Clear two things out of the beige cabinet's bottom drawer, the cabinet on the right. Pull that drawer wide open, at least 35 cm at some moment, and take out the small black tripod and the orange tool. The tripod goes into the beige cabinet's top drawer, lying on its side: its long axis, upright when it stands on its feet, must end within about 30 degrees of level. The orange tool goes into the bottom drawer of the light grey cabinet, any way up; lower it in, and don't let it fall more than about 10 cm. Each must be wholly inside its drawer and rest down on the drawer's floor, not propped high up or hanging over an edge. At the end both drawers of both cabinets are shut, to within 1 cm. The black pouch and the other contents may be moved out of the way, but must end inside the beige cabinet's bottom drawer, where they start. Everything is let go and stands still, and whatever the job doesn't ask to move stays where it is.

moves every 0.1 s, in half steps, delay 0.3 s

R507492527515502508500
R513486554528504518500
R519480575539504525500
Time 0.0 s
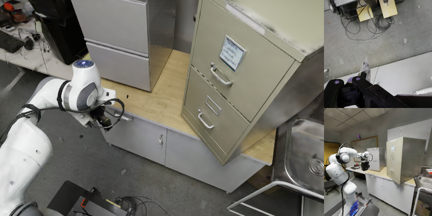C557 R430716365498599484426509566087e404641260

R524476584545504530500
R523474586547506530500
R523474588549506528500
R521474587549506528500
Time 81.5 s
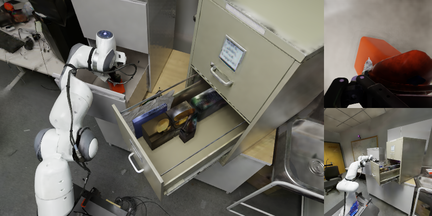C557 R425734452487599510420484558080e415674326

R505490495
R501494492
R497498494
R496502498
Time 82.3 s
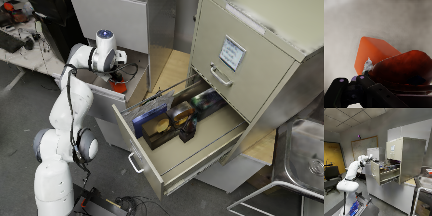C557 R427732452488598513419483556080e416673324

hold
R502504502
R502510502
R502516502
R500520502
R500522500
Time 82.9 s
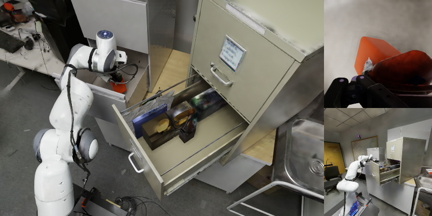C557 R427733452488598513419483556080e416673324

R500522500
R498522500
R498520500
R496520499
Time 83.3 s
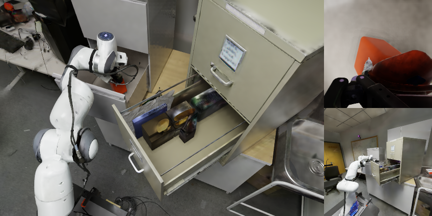C557 R427735452488598513419483557080e416672324

R496524499
R496530498
R496534498
R496540498
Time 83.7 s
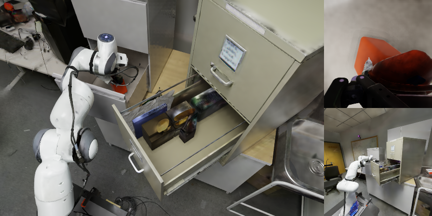C557 R427737452489598514419483557080e416672324

R498546498
R496548498
R496552498
R496554498
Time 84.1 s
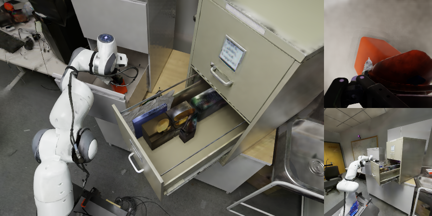C557 R427737452489598514419482557080e416672324

R496556498
R496556498
R496556498
R500500500500500500490
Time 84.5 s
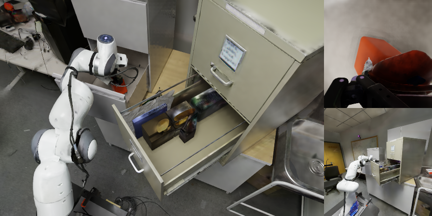C557 R427737452489598515419482557080e415671323

hold
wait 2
R500500500500500500514
R500500500500500500507
R500500500500500500507
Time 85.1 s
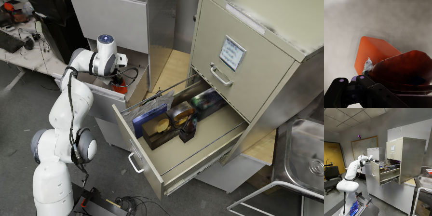C557 R427737452489598515419482557080e415671323

hold
R498512498
R498520498
R498522498
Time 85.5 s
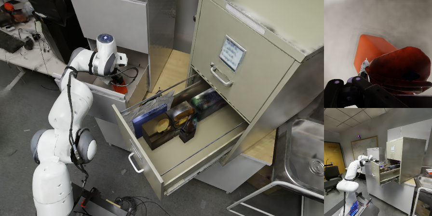C557 R428734453489598517419481556087e415670323

R496520498
R496516499
R496512501
R498508504
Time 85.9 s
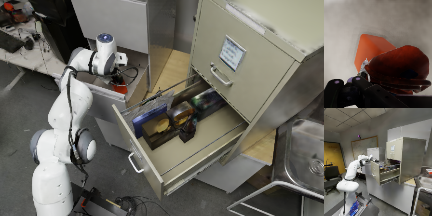C557 R428735452489598516419482556087e415670322

R500472498
R505438493
R508402481502500498500
R510374467504500497500
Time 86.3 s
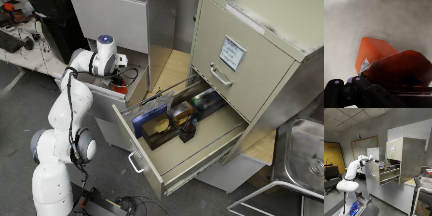C557 R428737452489598515419483557087e415670323

R511354443505500493481
R512346423506500487481
R512348403506502483469
R512354387506502481478
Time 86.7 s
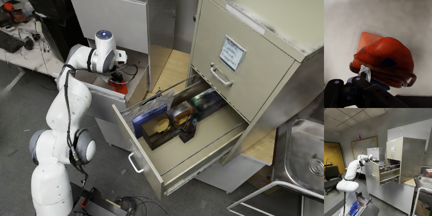C557 R428725450490598518419482556085e415667319

R510364372508504481473
R507408394504504486482
R506412390506506487485
R507420382508506485475
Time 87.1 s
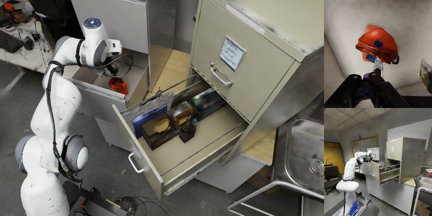C557 R429702441498597523417486554053e413657308

R509414368510506481484
R503426365512506481466
R501442365514506484476
R498460371514508486484
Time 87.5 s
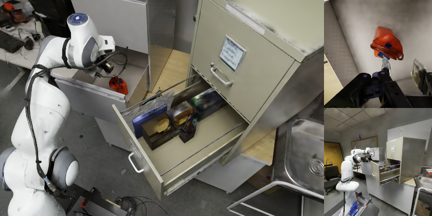C557 R430690429504597526416489554033e412649294

R498480403511506489493
R498500405509506489495
R500514405512508487495
R501520399512508485500
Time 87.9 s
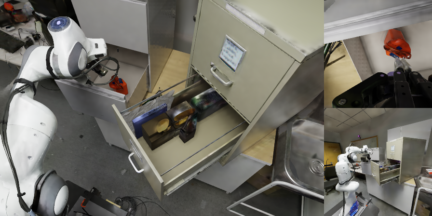C557 R430680411512595531417493555004e411642274

R504538402514510484500
R510552406514510482500
R513560417514510482500
R516564436512510483500
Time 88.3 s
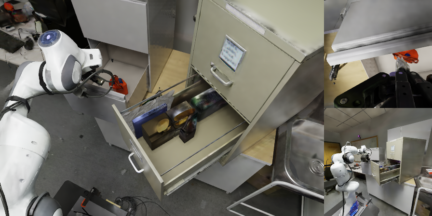C557 R431683400517593533418495556000e412641260

R518556454512508487500
R518546468509508489500
R519534478509508489500e480506465
R516524484509508491500
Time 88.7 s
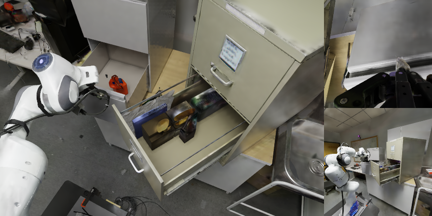C557 R432693391524590536419498559000e411642248

R514512488509506491500
R513508490507506491500
R513504492507506491500
R513504492507506493500
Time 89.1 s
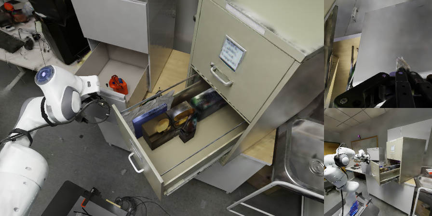C557 R433699390526589537420499560000e411642245

R513506494507506493500
R513504494507504493500
R511498493507504493500
R509492493505504493500
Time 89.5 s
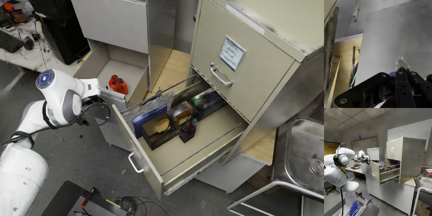C557 R434701389528589537421499561000e410642245

R509488493505504493500
R509486495505504495500
R509488493505504495500
R507490495505504495500
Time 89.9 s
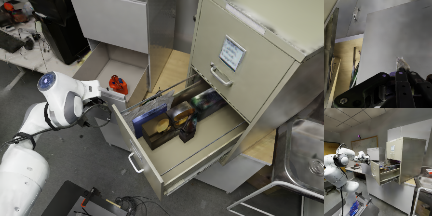C557 R434703389528588537421500561000e410642245

R505494495
R501498496
hold
hold
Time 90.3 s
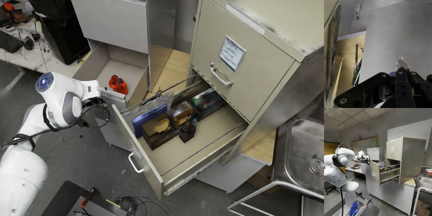C557 R435702389531587538422500562000e409642244

hold
hold
hold
hold
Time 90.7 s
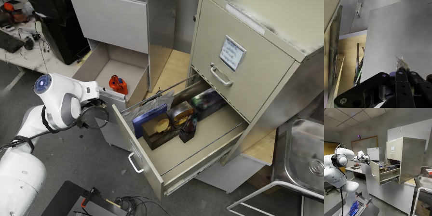C557 R435702388532587539422501563000e409642243

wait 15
R504504515
R509510525
R512512534
R515514538
R515510538
R514504536
R514500532
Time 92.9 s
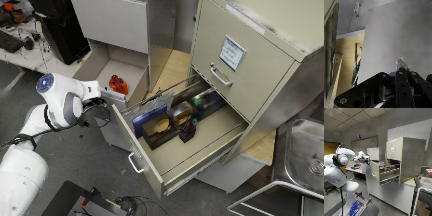C557 R436704391531587539422500563000e409642246

R514496532
R516496536
R517496540
R520496551
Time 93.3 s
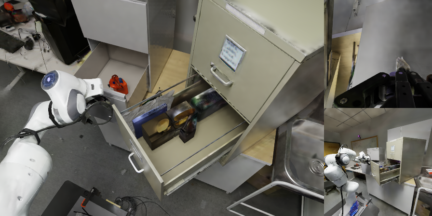C557 R437705394531587539422500563000e409641250

R524496562
R530496582502498498500
R538496602504498497500
R533496593506498497500
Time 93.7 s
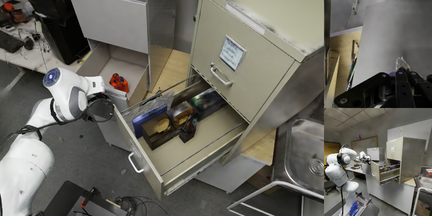C557 R438705398531587538422500563000e410641254

R537496604509496493500
R539496608511496491500
R540496612511496489500
R541494618513498490500
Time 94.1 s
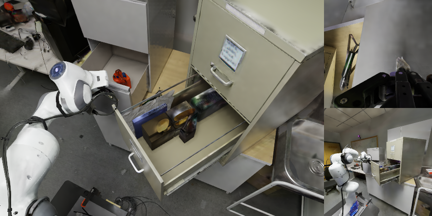C557 R442705408532586539423500564000e410641263

R543494624514498488500
R542494628516500488500
R534494601513500492500
R533494603513500492500
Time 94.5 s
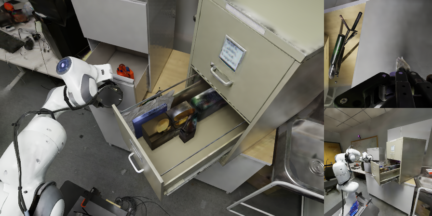C557 R446705418535583543422501562000e411642271

R533492605513500492500
R536492613515500490500
R528492594513500492500
R530492601515500492500
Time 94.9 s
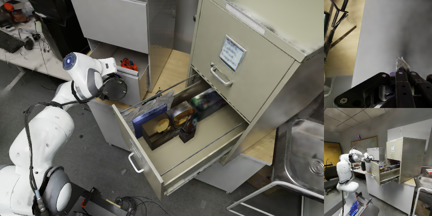C557 R450705430539579547422501562000e412644282

R530492599513500494500
R528492596513500494500
R523492586511500495500
R522492579511500495500
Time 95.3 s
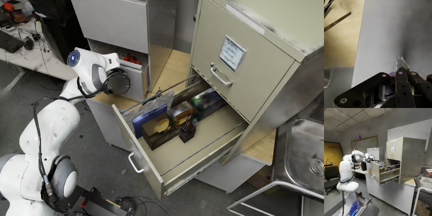C557 R454705441542576550422501562000e414647291

R517492571508500497500
R516490563508500497500
R513490556506500497500
R512490552506500499500
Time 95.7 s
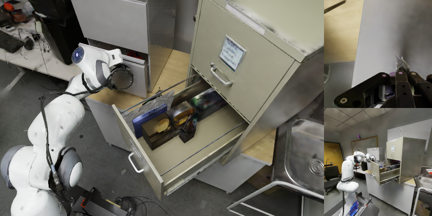C557 R457705450543573553422501563000e415651298

R508490545
R509492543
R507492541
R507492539
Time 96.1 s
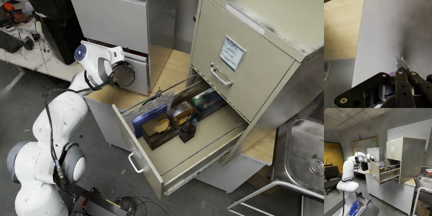C557 R459705455544572553422501563000e415653303

R504492533
R502492529
R499492522
R500492518
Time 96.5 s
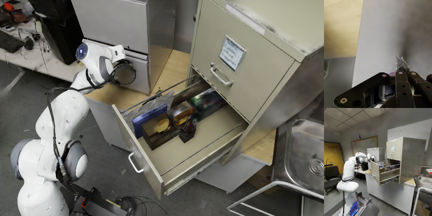C557 R460705458545571554422501563000e416655305

R498492516
R498492516
R498492516
R498492516
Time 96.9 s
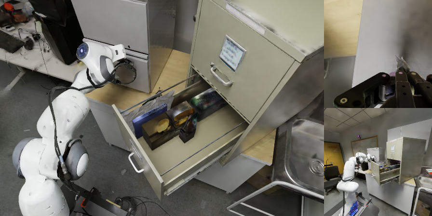C557 R460705458545571554422501563000e416655306

R499492520
R501492526
R502492531
R504492533
R504492533
R504492533
R504492533
R504492533
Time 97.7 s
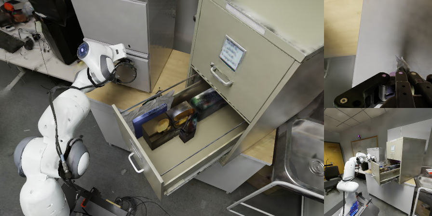C557 R461705460545571554423501563000e416656307

R504492533
R504492533
R503492537
R505492541
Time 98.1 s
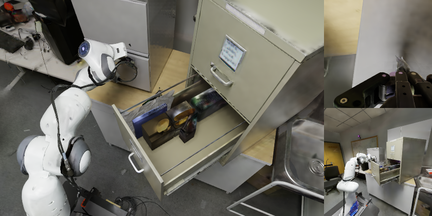C557 R461705462546571554423501564000e416658310

R508492545504494502500
R510492552504494501500
R500500500500500500500
hold
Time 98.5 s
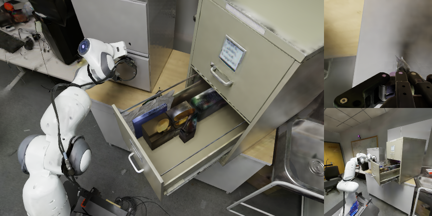C557 R461705462546572552424502564000e416658310

hold
hold
R493492473499498504500
R487484444499496508500
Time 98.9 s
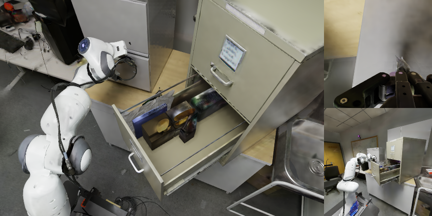C557 R461705462546572551424503564000e416658310

R482478423499494510500
R478458390497490520500
R470440367496484528500
R467420351496480532500
R471436377495484524500
R466436375495484524500
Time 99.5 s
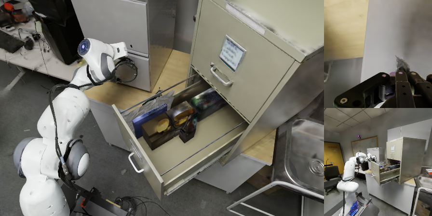C557 R461701455540575552422498563000e416653303

R456442367493486525500
R450438357493486525500
R450438357493488521500
R447444362494490517500
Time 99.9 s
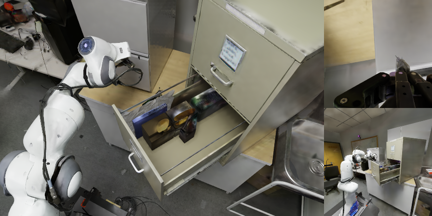C557 R460689440528579555419489558000e416646288

R446454370494492513500
R456474402495494511500
R456480406495496509500
R454480405495498507500
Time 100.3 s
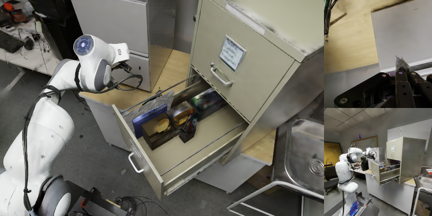C557 R456679424521581555419483556000e413642274

R449474397495500507500
R455478412495500507500
R454476405495502507500
R452478401495506507500
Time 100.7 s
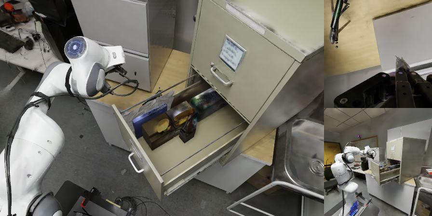C557 R453675416520582554419482556000e411641266

R451478393495508505500
R457486410495506505500
R460490404494508501500
R465494397494512501500
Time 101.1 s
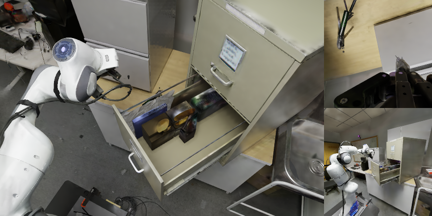C557 R447669405519583553420481557000e408641255

R464494389492516499500
R471498408494512499500
R474504400492514497500
R479514395490518497500
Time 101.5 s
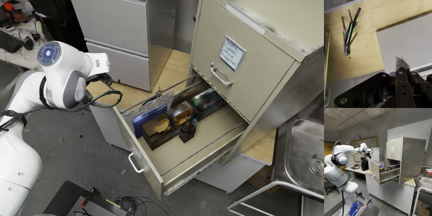C557 R443666396520584551422481560000e406642248

R483520383490522497500e450528421
R489526378489524495500e446532419
R498532373489526495500
R504536373489526495500
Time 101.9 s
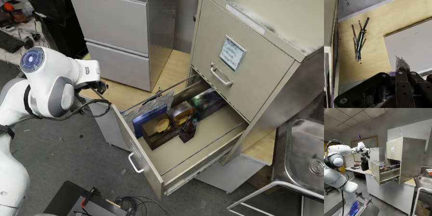C557 R440665384523585548427483566000e403644239

R514542377487528494500
R523546380487528494500
R526546390487528494500
R521538414489522495500
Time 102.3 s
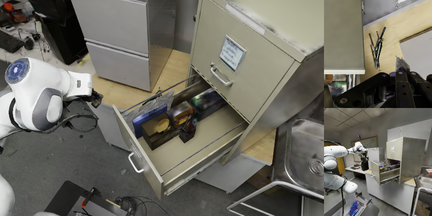C557 R441668368531586540435488576000e397647230

R519534426490518497500
R516530434490516497500
R518528440490516497500
R515524443492514497500
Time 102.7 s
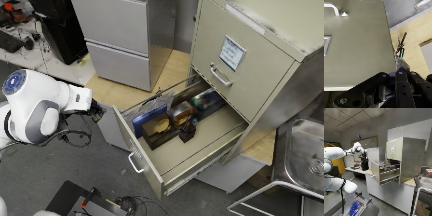C557 R445672358536587532443493582000e393650225

R510522451492512497500
R506518456494510497500
R503516460494510497500
R503516460494508497500
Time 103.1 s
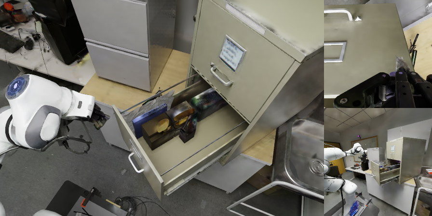C557 R448675352539588527449496586000e391652223

R505516460494508497500
R505516460494508497500
R503516464494508499500
R500514470494506499500
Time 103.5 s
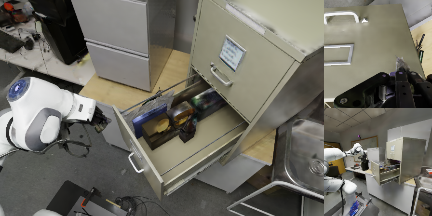C557 R450676349540588525451497587000e390652222

R497510473496504499500
R495510477
R495508477
R495508477
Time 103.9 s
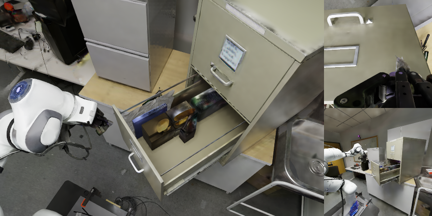C557 R451677348541588524453498588000e389653221

R494508481
R496504485
R497504494
hold
